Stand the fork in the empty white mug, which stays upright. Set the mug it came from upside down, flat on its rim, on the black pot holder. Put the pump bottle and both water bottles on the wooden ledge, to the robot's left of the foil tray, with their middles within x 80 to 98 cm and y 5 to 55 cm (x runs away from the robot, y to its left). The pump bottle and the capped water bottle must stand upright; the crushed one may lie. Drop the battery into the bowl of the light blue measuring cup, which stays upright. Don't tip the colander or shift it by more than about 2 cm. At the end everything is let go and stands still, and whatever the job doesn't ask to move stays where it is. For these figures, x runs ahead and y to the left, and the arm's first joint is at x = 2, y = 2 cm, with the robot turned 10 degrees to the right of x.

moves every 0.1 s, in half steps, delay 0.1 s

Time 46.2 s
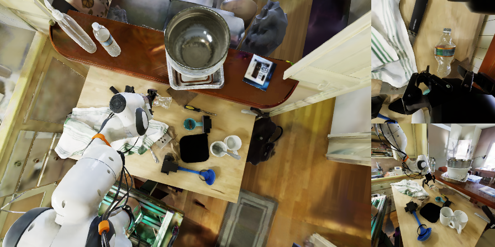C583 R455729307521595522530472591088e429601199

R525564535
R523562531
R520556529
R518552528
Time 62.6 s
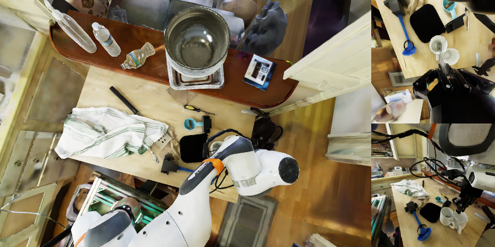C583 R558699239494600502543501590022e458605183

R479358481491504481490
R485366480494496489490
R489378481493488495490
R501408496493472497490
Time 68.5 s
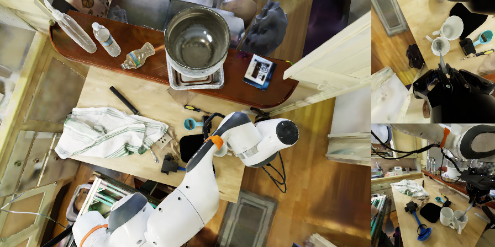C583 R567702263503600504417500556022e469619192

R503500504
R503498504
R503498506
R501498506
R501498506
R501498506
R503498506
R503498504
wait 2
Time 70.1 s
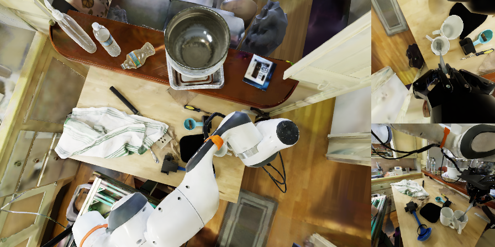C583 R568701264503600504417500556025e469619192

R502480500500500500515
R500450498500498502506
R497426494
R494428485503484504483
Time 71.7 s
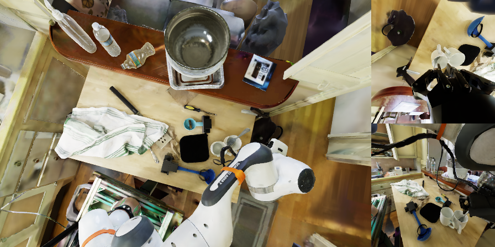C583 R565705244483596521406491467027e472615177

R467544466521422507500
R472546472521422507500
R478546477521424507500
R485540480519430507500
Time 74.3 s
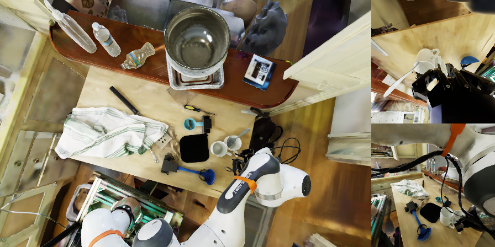C583 R559719234461590518457500410027e482625172

R483534509
R483538510
R481540511
R481540511
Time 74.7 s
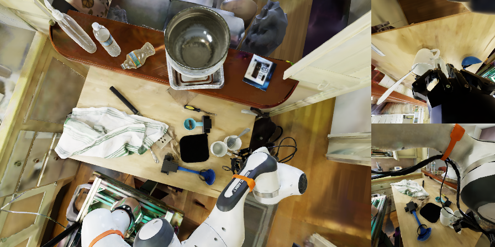C583 R557722235459590518458499409027e482626172

R481540511
R483536509
R483534509
R487526508
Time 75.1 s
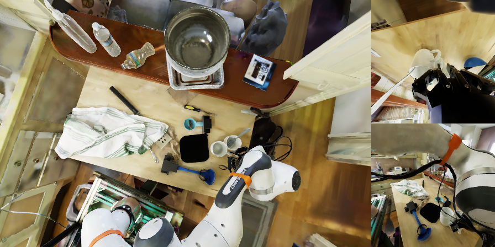C583 R555727236459589518458499409027e482626172

R489522508
R493514507
R495510505499502494500
R497508505499502494500
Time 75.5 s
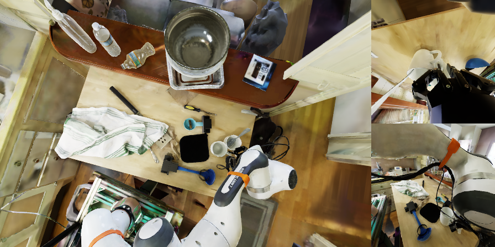C583 R554729237459589518458499409027e482626173

R497508505499502494500
R497506505499502494473
R494504503499502496473
R494498501500502498476
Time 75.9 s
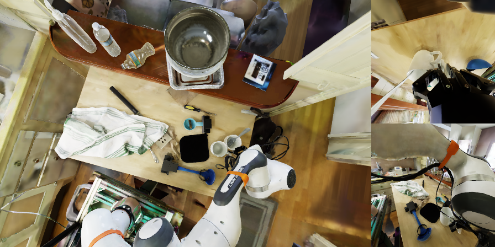C583 R555731238461590519457500410020e482626173

R493496495498502498485
R493496495498500500488
R495496495498500500488
R497496494500500500488
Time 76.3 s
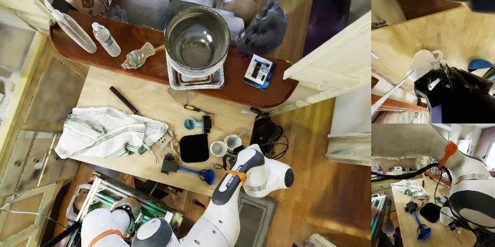C583 R554731238462591518457500410013e481625173

R501496496
R502496498
R502496500
R502496502
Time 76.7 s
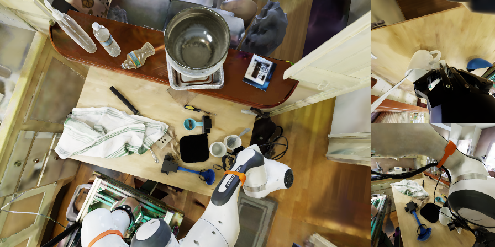C583 R553731237462591518457499410013e481624173

R503496504
R501496504
R501496504
R501496504
R501498504
R501498504
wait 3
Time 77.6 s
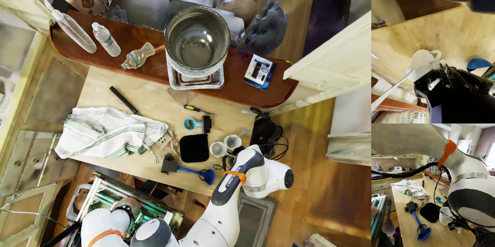C583 R553730237462591518456500410013e481624173

hold
R500494498
R497488496
R493472493498500498490
R486456488
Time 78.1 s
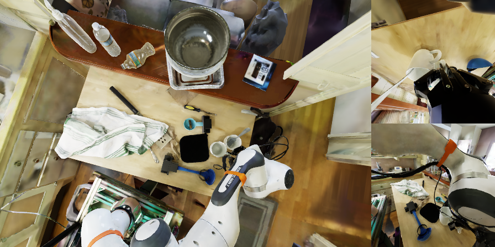C583 R554730237462591519457500410013e480623173

R473440484495500495490
R461430479493502493490
R443428480486504484490
R431432484480508475490
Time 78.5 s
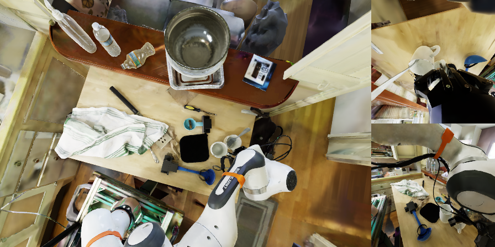C583 R552721237466592517457501410013e474616172

R418444492472512460490
R406454495464514449490
R396460495459514439490
R394460491458514435490
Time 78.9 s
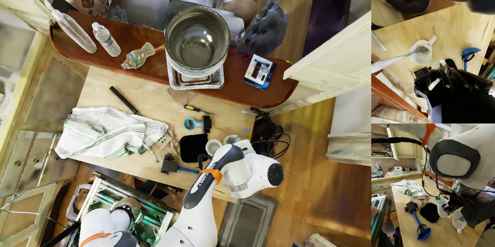C583 R544713239483598509453500412013e461605173

R397460489458514433490
R405460487460514433490
R416468492462514433490
R425474499464512432490
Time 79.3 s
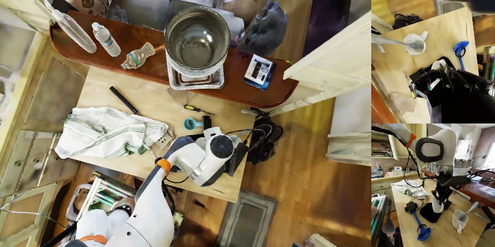C583 R527708240517597484446496416013e441594175

R432486508464510434490
R437494513462508435490
R444500516458508435490
R453504523458508435490
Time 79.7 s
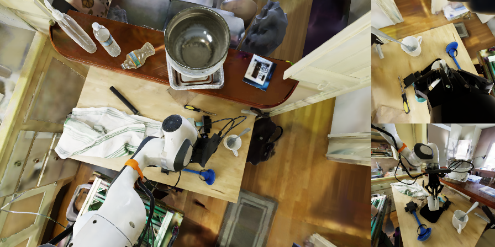C583 R515707240543583464441496419013e433593177

R460512532460506435490
R465518539461504437490
R478524546468504446490
R489530550475502455490
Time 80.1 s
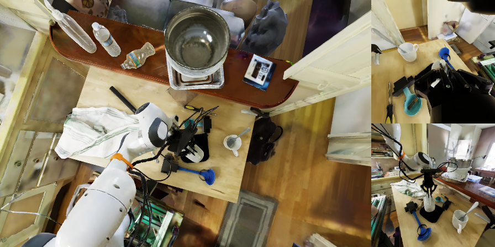C583 R507709240560561448438495422013e435595185

R505534546487500467490
R516536540495500477490
R523526533498500484490
R525514531500498486490
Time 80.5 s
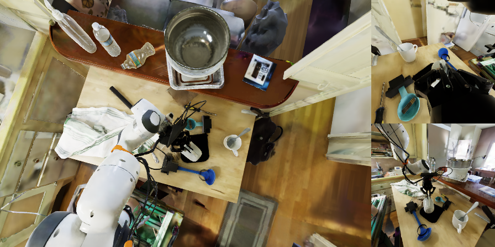C583 R503716242566549442436496423013e440602195

R522502529500498488490
R518494530502496488490
R516490528500496488490
R516488528500496488490
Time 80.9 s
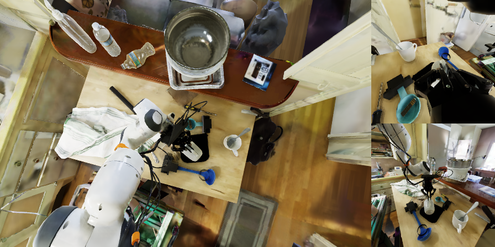C583 R504718243565549442435496424013e442604197

R516488528500496488490
R516490528500494488490
R512494525501496490490
R506500515501498494490
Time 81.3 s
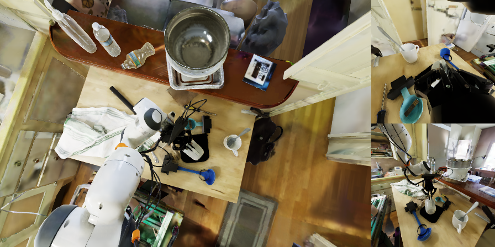C583 R506717245568546443436498423013e442604197

R501502508
hold
hold
hold
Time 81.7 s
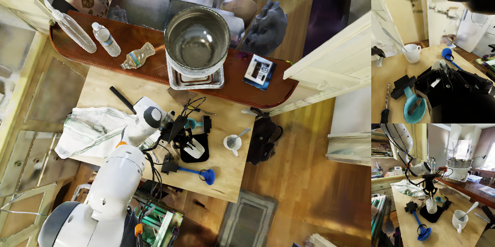C583 R506717246569545443437500423013e443605199

R500496498
hold
R501498496
R501498496
R501498496
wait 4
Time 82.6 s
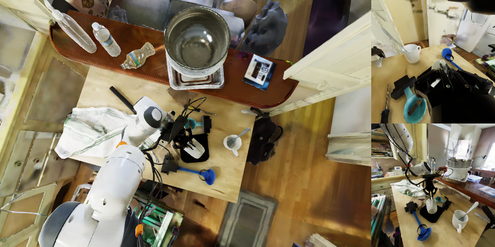C583 R506717246569545443436500423013e443605199

hold
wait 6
R498502498
R498504500
R498508500
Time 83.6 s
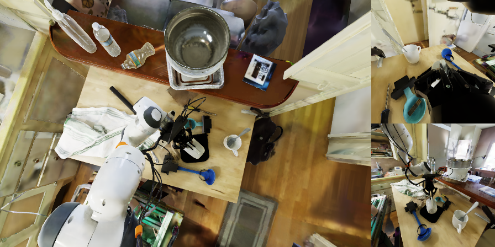C583 R506717246569545443436500423013e443605198

R498512502
R500518502
R501524504
R501524506
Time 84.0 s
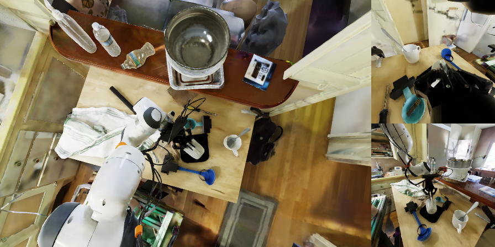C583 R506717245569545443436499423013e443605198

R501526506
R503524508
R503522508
R503520510502500500519
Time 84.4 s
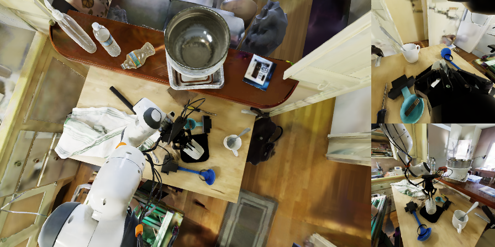C583 R506718245569545443437499423013e443605199

R503518510502500500519
R505518509507500503518
R505520507509500509511
R505522505519500519500
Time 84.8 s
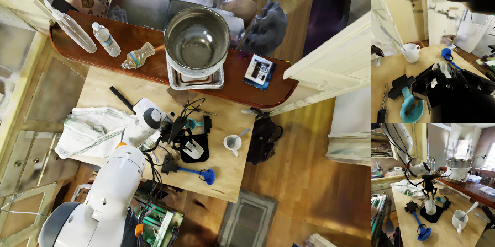C583 R506719246569546444437499422031e443605198

R506516501527502531500
R503508492535502544500
R500500486540502553500
R496494484543500557500
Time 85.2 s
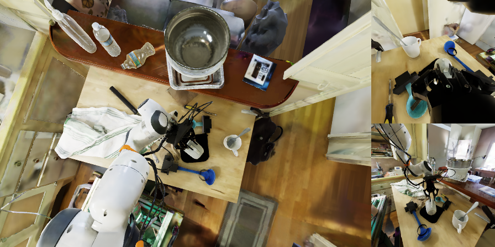C583 R508722247561562450437500422031e443602193

R491492483544500556500
R488494484544500556500
R488496486546500556500
R488498490546498556500
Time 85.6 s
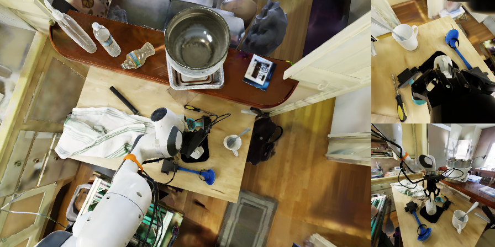C583 R509721245536588469436499423031e439595181

R493498491546498554500
R495500493546498554500
R497500496548500554500
R500500498548500554500
